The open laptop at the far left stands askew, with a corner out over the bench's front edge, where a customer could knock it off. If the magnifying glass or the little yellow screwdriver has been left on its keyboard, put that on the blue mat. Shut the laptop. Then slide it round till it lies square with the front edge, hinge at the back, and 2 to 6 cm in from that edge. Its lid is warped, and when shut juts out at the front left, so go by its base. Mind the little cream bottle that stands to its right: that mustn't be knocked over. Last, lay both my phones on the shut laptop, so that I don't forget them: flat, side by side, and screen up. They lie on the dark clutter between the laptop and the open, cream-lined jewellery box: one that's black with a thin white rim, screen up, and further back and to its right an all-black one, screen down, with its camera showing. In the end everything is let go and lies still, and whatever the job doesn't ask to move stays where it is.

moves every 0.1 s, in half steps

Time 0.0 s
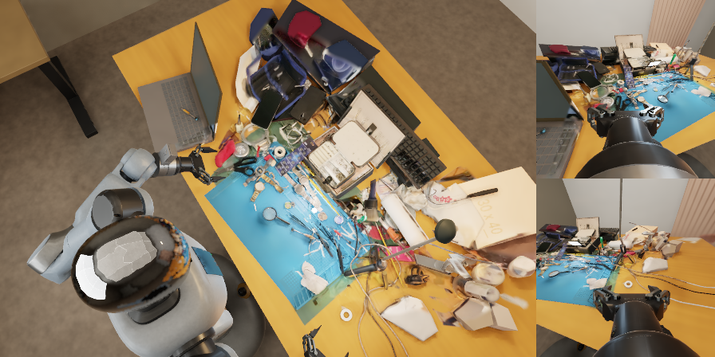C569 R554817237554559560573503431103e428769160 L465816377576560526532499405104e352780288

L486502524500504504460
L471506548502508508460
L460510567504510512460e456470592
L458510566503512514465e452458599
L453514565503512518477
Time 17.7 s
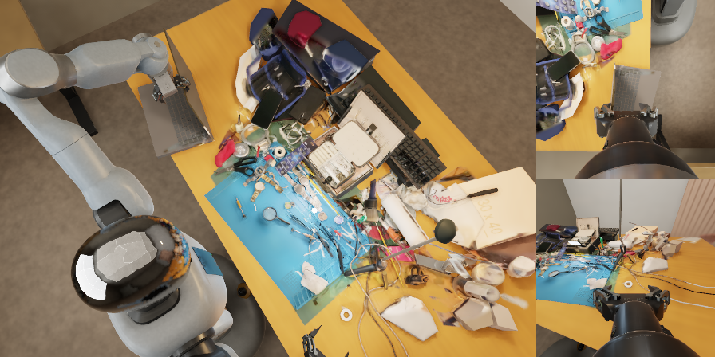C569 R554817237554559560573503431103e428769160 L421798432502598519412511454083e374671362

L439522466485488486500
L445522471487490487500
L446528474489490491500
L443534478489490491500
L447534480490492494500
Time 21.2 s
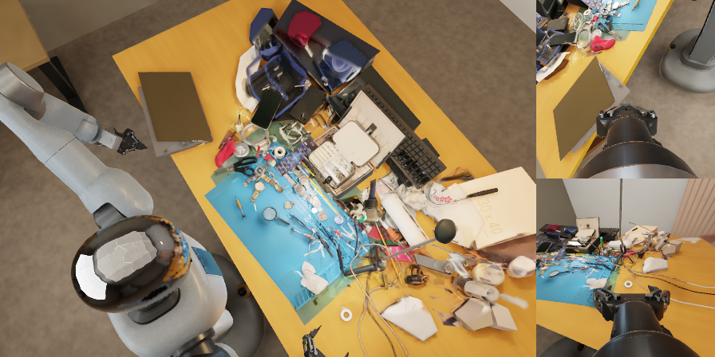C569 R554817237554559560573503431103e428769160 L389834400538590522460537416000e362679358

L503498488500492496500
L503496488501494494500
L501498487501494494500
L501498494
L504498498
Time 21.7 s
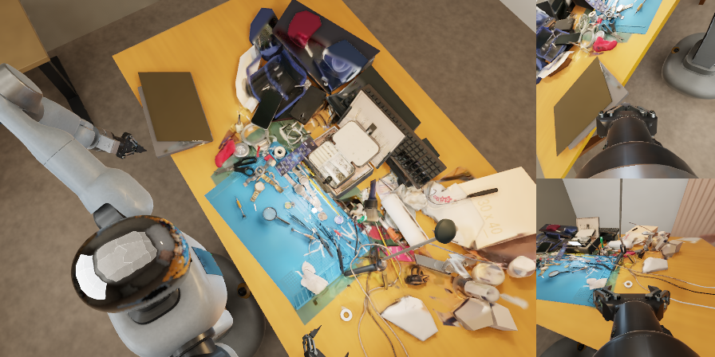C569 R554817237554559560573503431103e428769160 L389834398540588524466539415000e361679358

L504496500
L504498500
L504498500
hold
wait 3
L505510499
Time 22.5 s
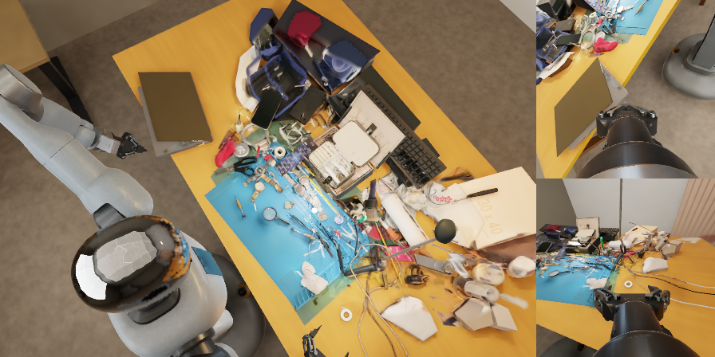C569 R554817237554559560573503431103e428769160 L390834398540588525466540415000e361679358

L509520496
L520534491
L523542488
L524534491
L521524496
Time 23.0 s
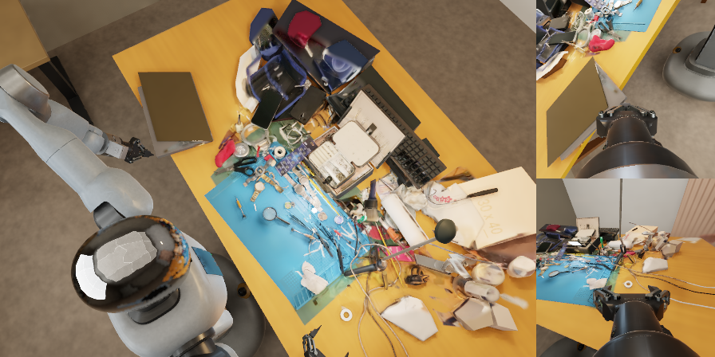C569 R554817237554559560573503431103e428769160 L394841397540588525466540415000e360685362

L518512501
L517504503
L514500504
L515498502
L520496502
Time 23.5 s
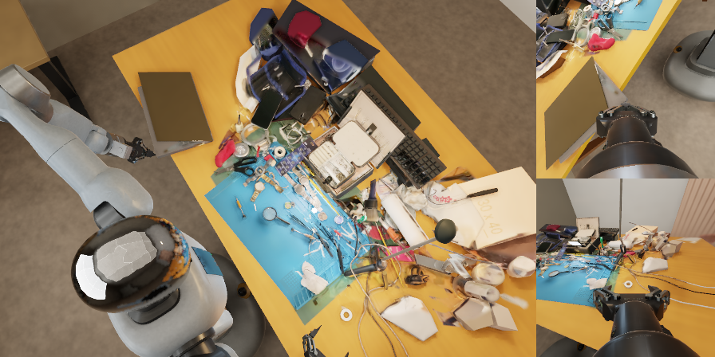C569 R554817237554559560573503431103e428769160 L395842397539589525466539415000e360686363

L523494505
L526492504
L529492506
L529492506
L527494505
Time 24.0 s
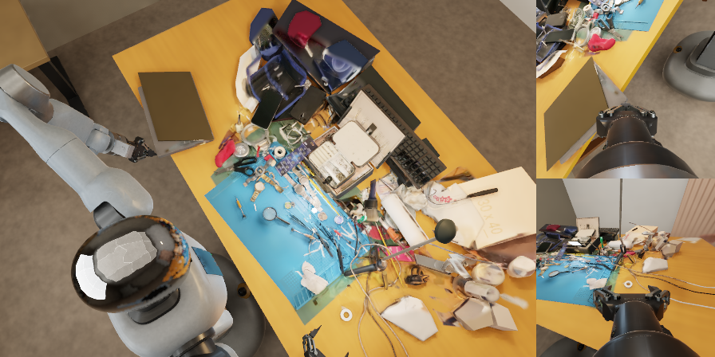C569 R554817237554559560573503431103e428769160 L397842398538589524465538414000e360685362

L527494505
L529494506
L529494506
L529494506
L529494506
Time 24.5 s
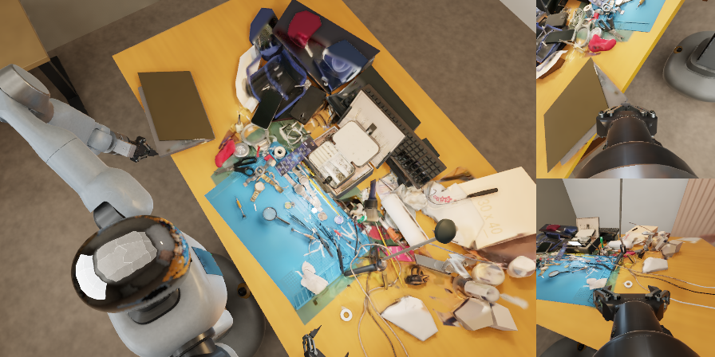C569 R554817237554559560573503431103e428769160 L398841398538589524465538414000e360685362

L532494505
L532494505e506502509
L530494504e506502509
L529496506
L530496504
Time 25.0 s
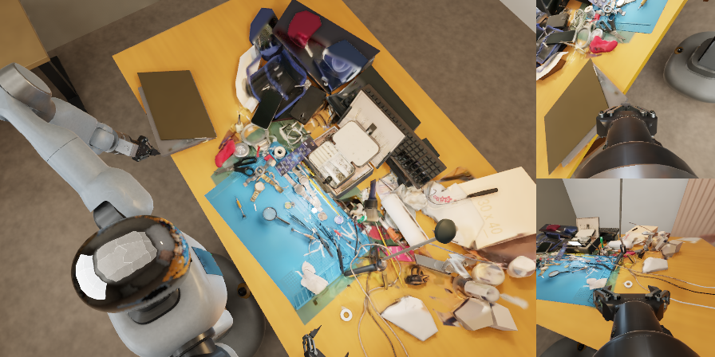C569 R554817237554559560573503431103e428769160 L400841398538589525465538414000e361685363

L530496504
L530496504
L530496504
L532496505
L532496505
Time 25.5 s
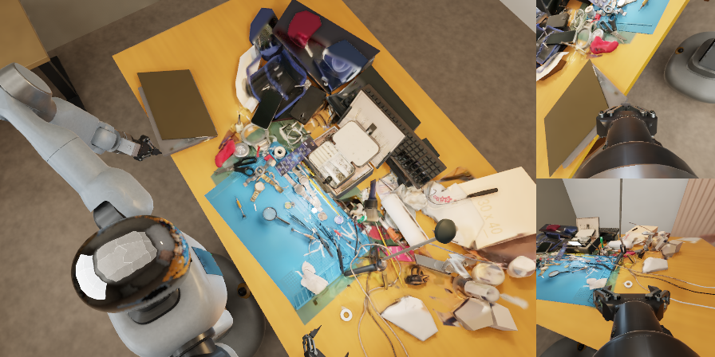C569 R554817237554559560573503431103e428769160 L401841399538589525465538414000e361685363

L532496505
L535494505
L535494505
L535494505
L533494504
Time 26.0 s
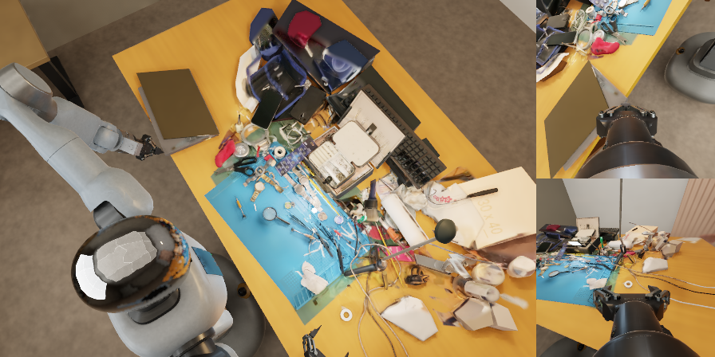C569 R554817237554559560573503431103e428769160 L403841399538589525465538414000e361685363

L533496504
L535494505
L535494505
L536494506500502493500
L535494505
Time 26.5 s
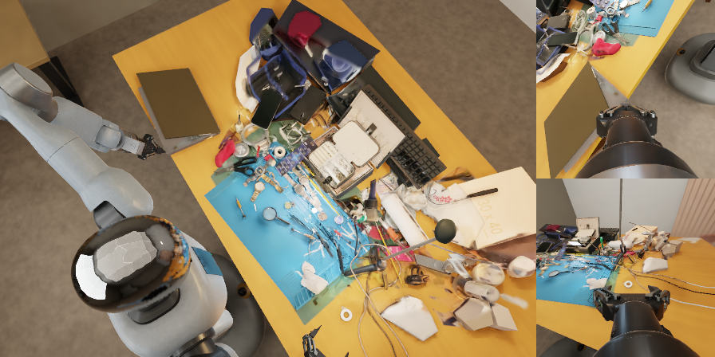C569 R554817237554559560573503431103e428769160 L405841400538589524466538414000e361685363

L535496505
L535496505
L535494505
L536494506
L538494507501502494500
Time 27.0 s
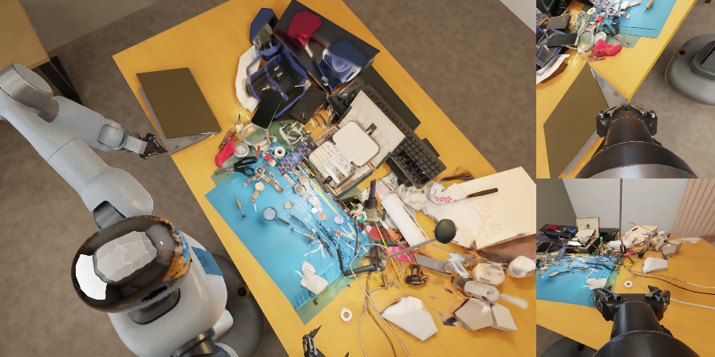C569 R554817237554559560573503431103e428769160 L406841400538589524466538414000e361686363

L536494506
L536494506501502494500
L538494507501502494500
L537492508501502494500
L533492508501502494500
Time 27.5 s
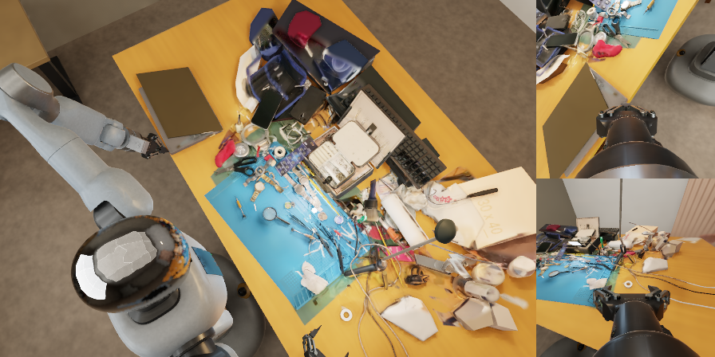C569 R554817237554559560573503431103e428769160 L408841400537590524465537414000e360686364

L531492507501502494500
L531492507502502492500
L531492507502502492500
L531492507502502492500
L525494506
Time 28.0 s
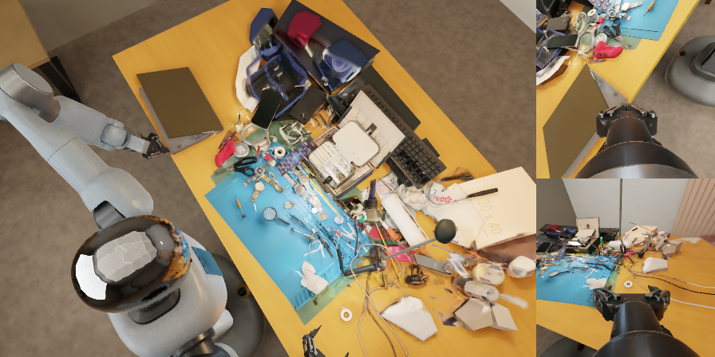C569 R554817237554559560573503431103e428769160 L409841401538590523465537414000e360686364

L525494506
L525494506
L525494506
L525494506
L525494506
L525494506
L525494506
L525494506
L525494506
L525494508
L528494512
L528494515
L528494515
L532494517
L531492519503500495500
L533492520503500495500
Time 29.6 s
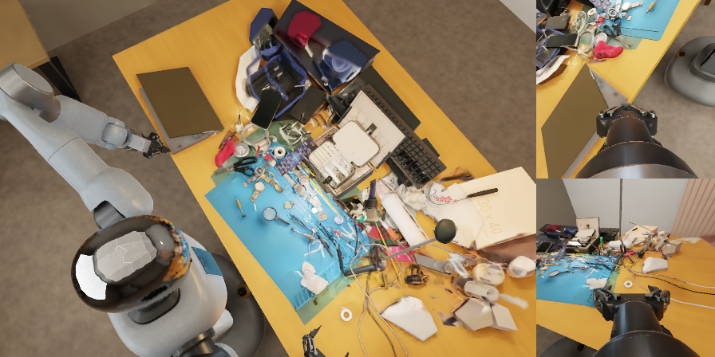C569 R554817237554559560573503431103e428769160 L409841401537590523465536413000e360687364

L534492521504502493500
L500500500500500500500
L500500500
L502500501
hold
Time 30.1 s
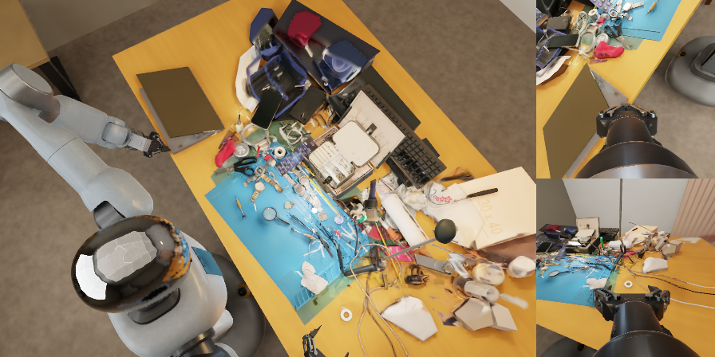C569 R554817237554559560573503431103e428769160 L409840401537590523466537414000e360686364

hold
hold
hold
L504500500502500497500
L508498502
L511498502502502497500
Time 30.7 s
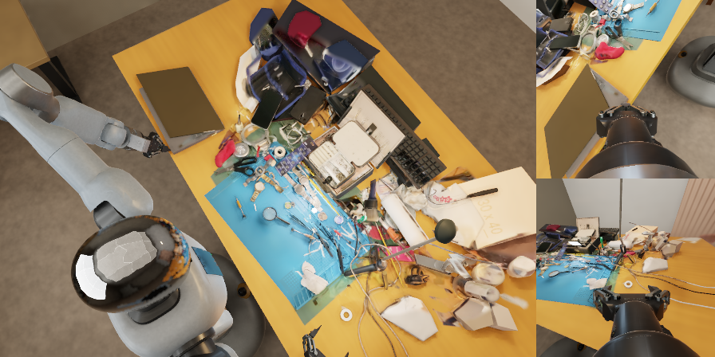C569 R554817237554559560573503431103e428769160 L410840401539589524466538414000e360686364

L515498502
L517498503500502496500
L520498502
L521498503
L521498503
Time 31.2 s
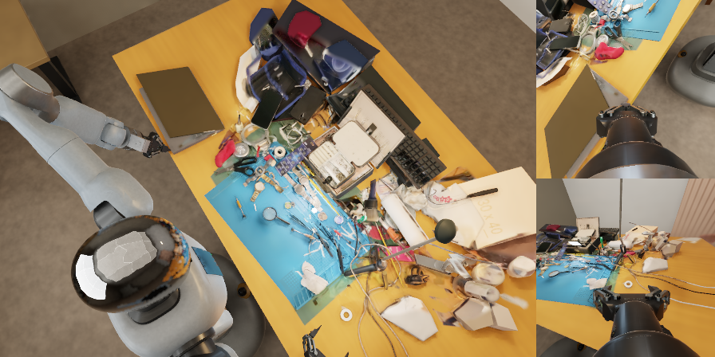C569 R554817237554559560573503431103e428769160 L410840401539589524465538414000e360687364

L523498505
L525498506
L527496505
L529496506503500495500
L531494507503500495500
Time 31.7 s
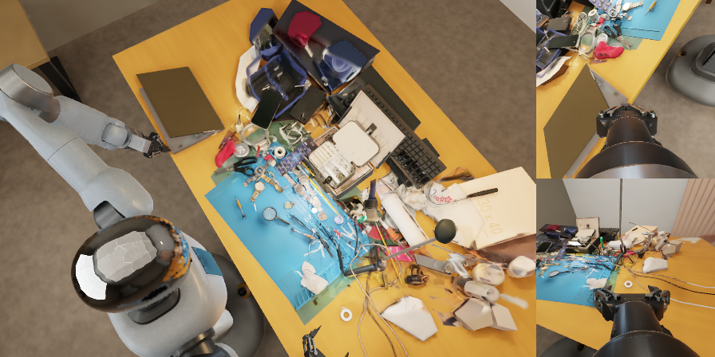C569 R554817237554559560573503431103e428769160 L410841401538589524465538414000e360687364

L531494507501502494500
L533494508502502492500
L534494509502502492500
L537494508501502494500
L534492509501502494500
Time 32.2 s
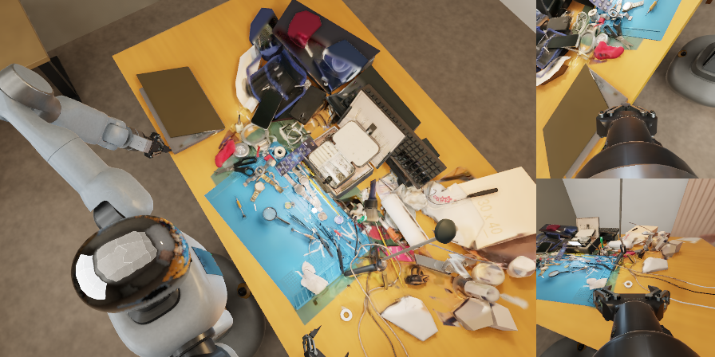C569 R554817237554559560573503431103e428769160 L410841401538590524465537414000e360687364

L536492510502502492500
L534490509502502492500
L536490510502502492500
L538490511502502492500
L539490512504502493500
L539490512504502493500
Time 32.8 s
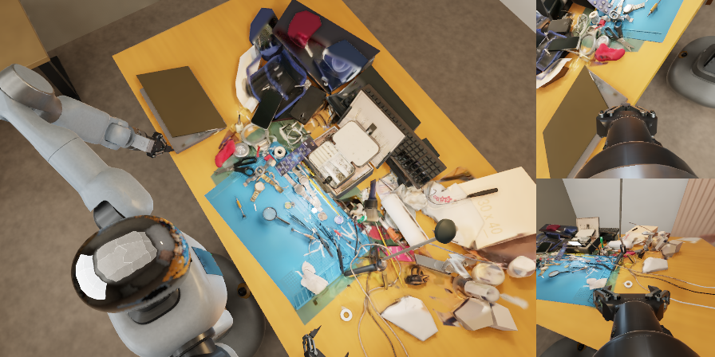C569 R554817237554559560573503431103e428769160 L412841402539589524465538414000e360688364

L532490510
L530492511
L532492510501500494500
L533490511501500494500
L535490512503502495500
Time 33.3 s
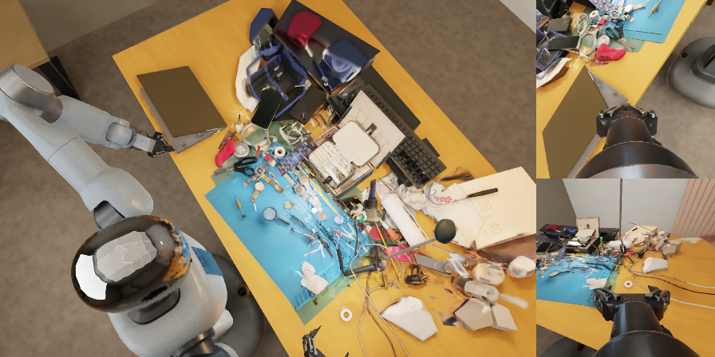C569 R554817237554559560573503431103e428769160 L414841402538589523466537414000e360688364

L533490511504502493500
L523492509503502495500
L516492508503502495500
L503486502503500495500
L492482498
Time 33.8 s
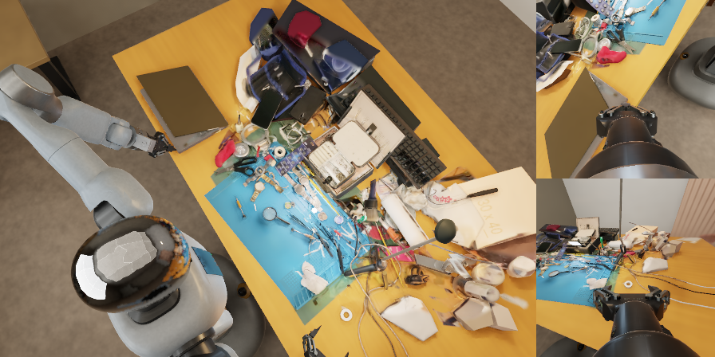C569 R554817237554559560573503431103e428769160 L415840402540588525466539415000e360687364

L492486498
L485474491
L482452487
L485466491
L497492493e512488500
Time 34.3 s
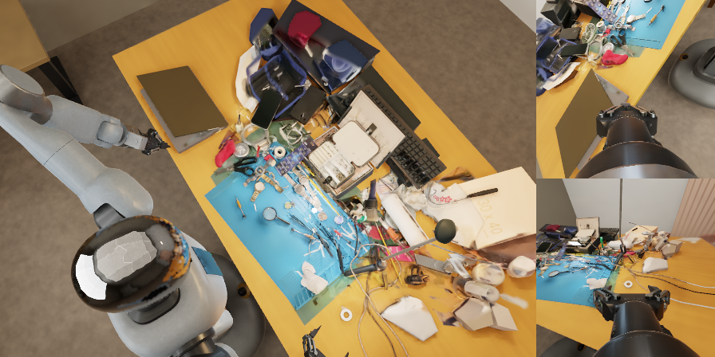C569 R554817237554559560573503431103e428769160 L411832401541588526467540415000e360681358

L503502495e511496509
L499502497
L501502498
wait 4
L519492507495492497540
L540484515490482494540
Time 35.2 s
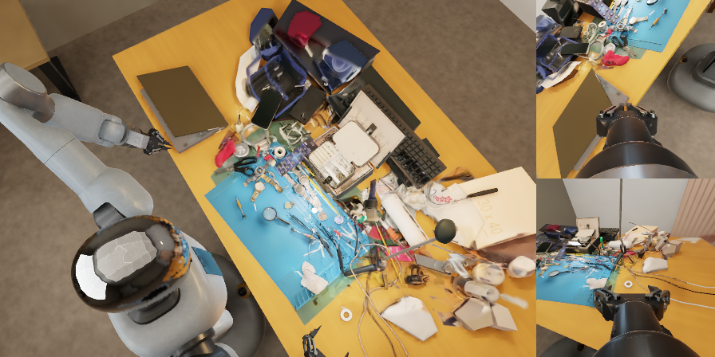C569 R554817237554559560573503431103e428769160 L414832401541588525471538412018e361680359

L559478519488478493540
L566474521488476493540
L556480515490482494540
L554480514491480495540
L559476519489474496532
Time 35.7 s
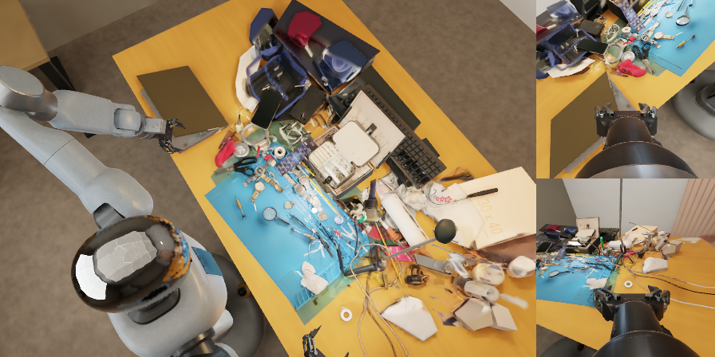C569 R554817237554559560573503431103e428769160 L427827407539589524494529405086e359683359

L559476515491480495519
L559478519493480496508e502514513
L563476519492476498500e501520517
L558478516494480499500
L558478516495478497500
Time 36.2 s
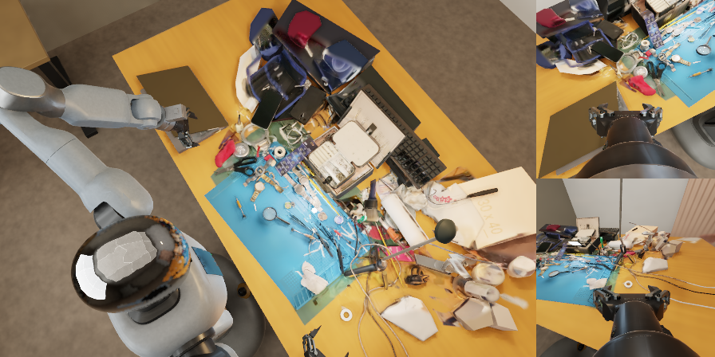C569 R554817237554559560573503431103e428769160 L440822411536590525513522403100e358687362

L564474522498474496500
L563474519498478496500
L563474519499478497500
L564474525499474497500e521532538
L562474521500476496500e527524537
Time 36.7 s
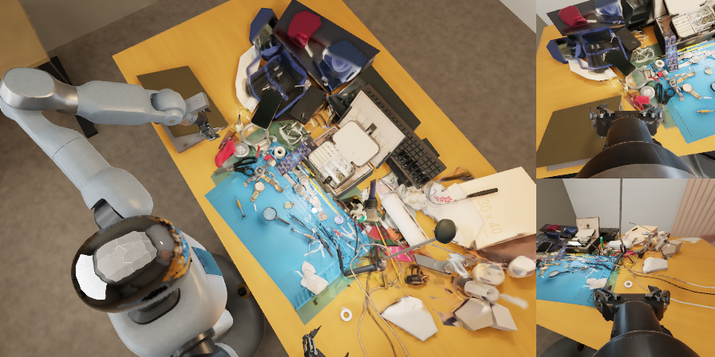C569 R554817237554559560573503431103e428769160 L457815416531590532538519410100e360699371

L554484526504476498500
L562488526504474498500
L558488521503478495500
L562490526505476491500e531572537
L564496529507472492500e539600540
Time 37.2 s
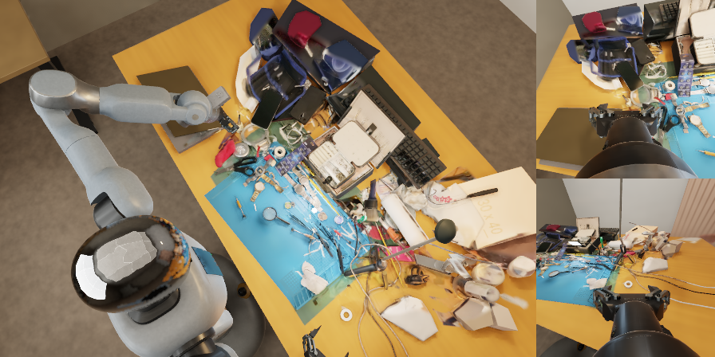C569 R554817237554559560573503431103e428769160 L472813423525587542559521422100e367717380

L556502520506478494500
L558506521507476492500
L561512527509470489500
L549516516504480489500
L542522519506480490500
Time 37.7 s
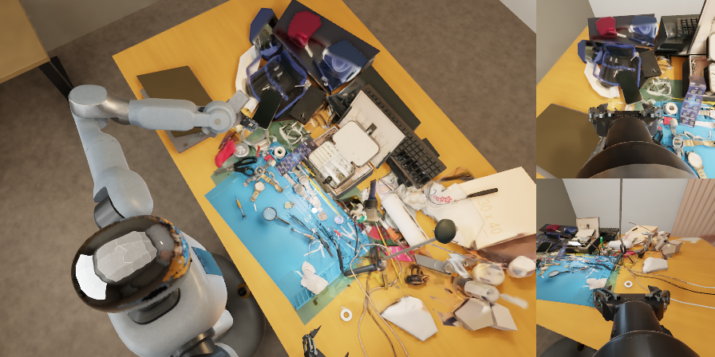C569 R554817237554559560573503431103e428769160 L485816427521583552576520438100e378742386

L538526526509476489500e547576503
L540536510503480490500
L516518512503488495500
L517514510503490495500
L518514513503488495500
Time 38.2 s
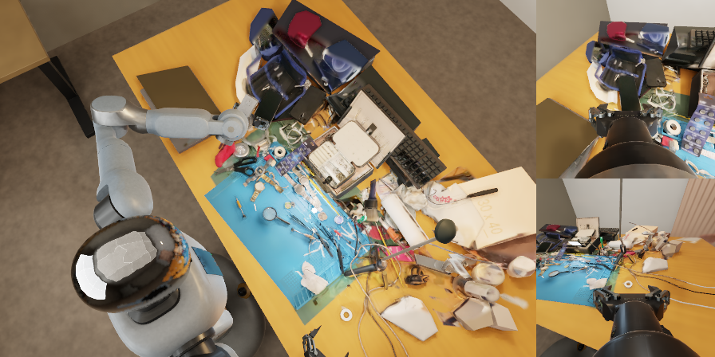C569 R554817237554559560573503431103e428769160 L493822430519579558585516450100e387755386

L519518507503490495500e527512505
L513510513505492496500e519500507
L511508509502494497500
L512506507502494497500
L509506508502494497500
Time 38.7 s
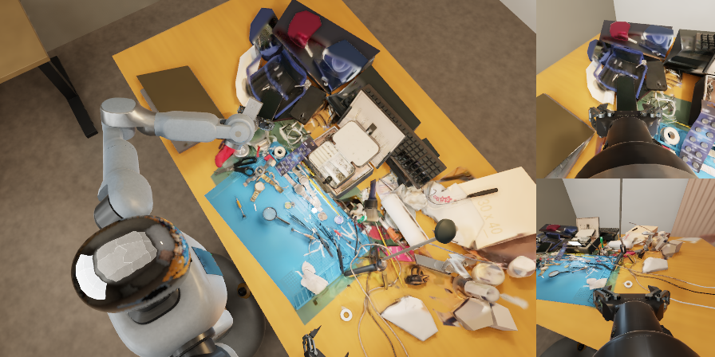C569 R554817237554559560573503431103e428769160 L496825431518577561589514456100e392758387

L509506505502494497500
L508506507503494499500
L507506504
L504502505e506492506
L501498505e501488505
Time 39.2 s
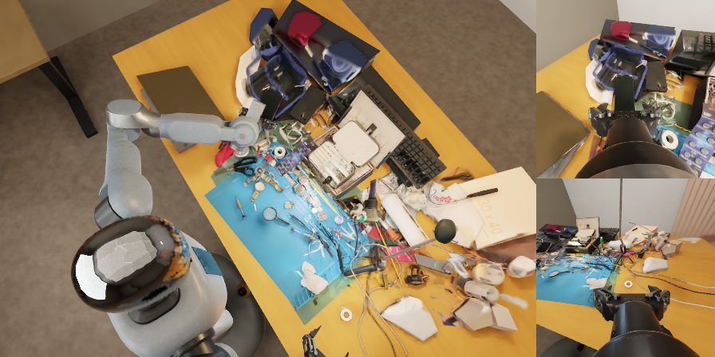C569 R554817237554559560573503431103e428769160 L498827432517577562590514458100e394760387

L499496506
L499496506
L499498506
L500498504
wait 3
L502512513
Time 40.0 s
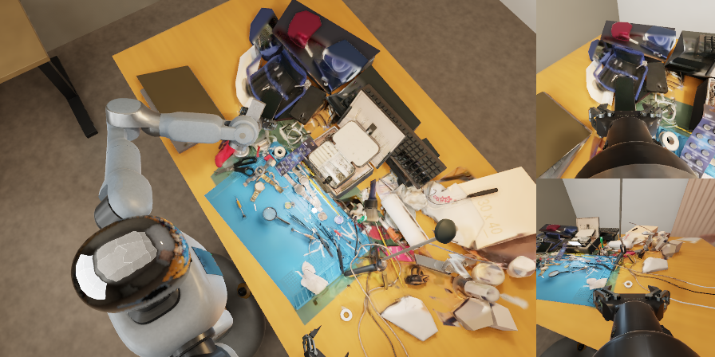C569 R554817237554559560573503431103e428769160 L498827433517576562590514459100e395760387

L506524525498500499500
L508534533
L510538534496500500500
L507534527
L504524524
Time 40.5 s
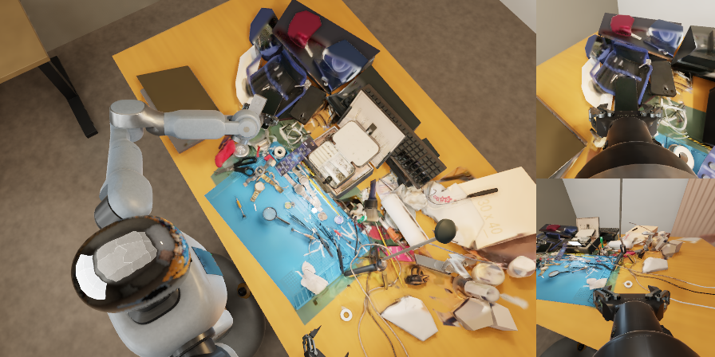C569 R554817237554559560573503431103e428769160 L500834441518577561590512458100e396761387

L506514509500500500460
L504506500500500500460
L504502498500502500460
L501502498500502500460
L501500498500500500460
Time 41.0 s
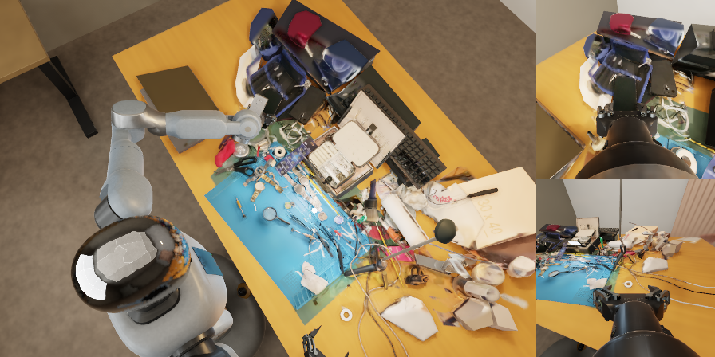C569 R554817237554559560573503431103e428769160 L501835441518577561590512458072e397762387

L501500498500500500460
L499494497
L499486497
L499458495
L500432496
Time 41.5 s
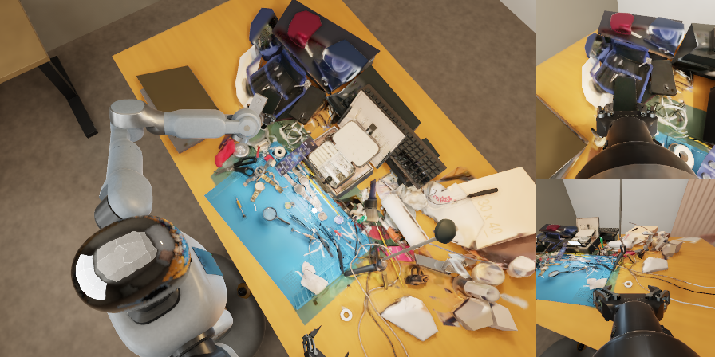C569 R554817237554559560573503431103e428769160 L499832440517578560590513458072e396761387

L503400495
L502386489
L505422496
L509468501
hold
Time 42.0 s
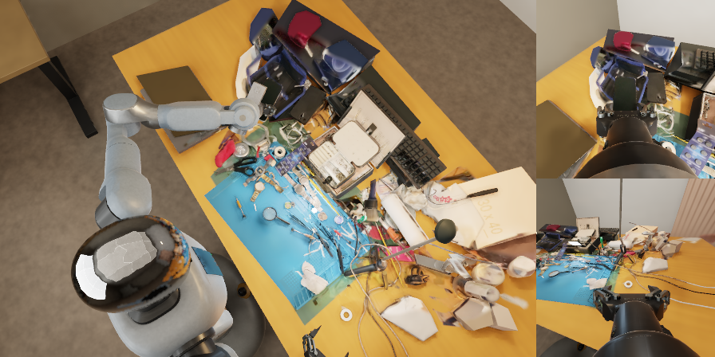C569 R554817237554559560573503431103e428769160 L500815439518578561590512458072e395756389

hold
hold
L480500521497506501490
L460500543497510501490
L453498551499506502490
L455502543497508501490
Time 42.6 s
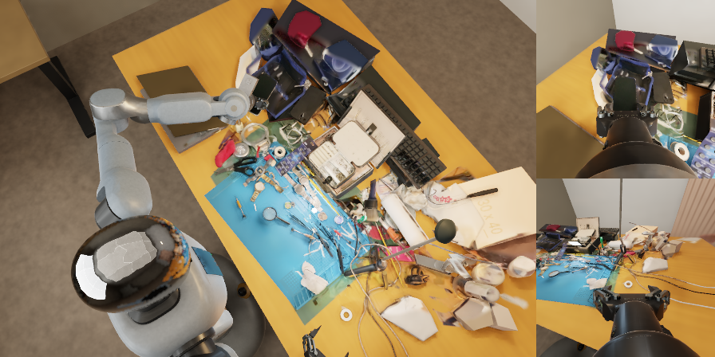C569 R554817237554559560573503431103e428769160 L494816445522579557587511451072e387749389

L453504544496510500490
L436500559497510501490
L459500541499506502490
L451504527499506502490
L444508515496512500490
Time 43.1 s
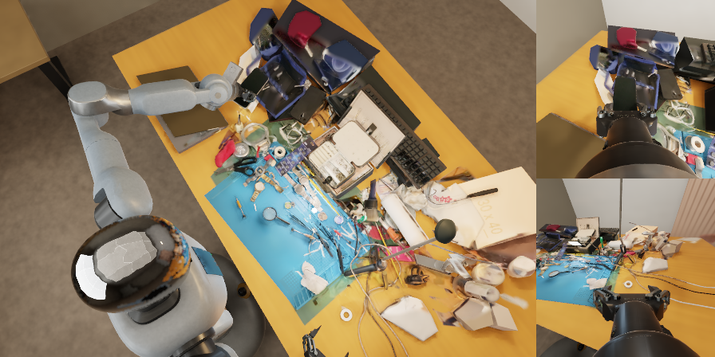C569 R554817237554559560573503431103e428769160 L482817453528581552582509443072e377737386

L419506526496510502490
L453504516497506501490
L451508508499506502490
L442510500497510501490
L420510505496510502490
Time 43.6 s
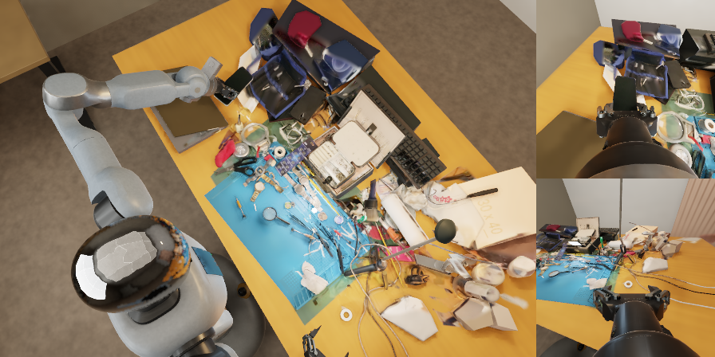C569 R554817237554559560573503431103e428769160 L467818456532583547576507436072e368721382

L446506505497508501490
L442508507498508503490
L437510504497510501490
L419510510496510502490
L442508507497508501490
